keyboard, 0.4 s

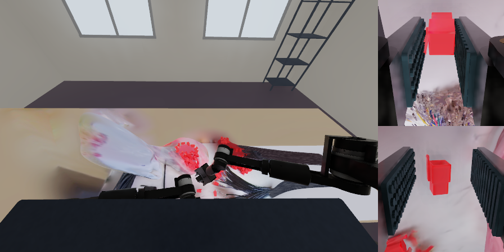R 80 834 325, -18 96 22, -55 -28 79, 37. L 102 854 120, 27 96 1, -6 0 100, 18. Base. Camera 893, 1 72 70, 100 -2 0

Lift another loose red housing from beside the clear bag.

R> d1 f4 w7 x1 L> s1 x4
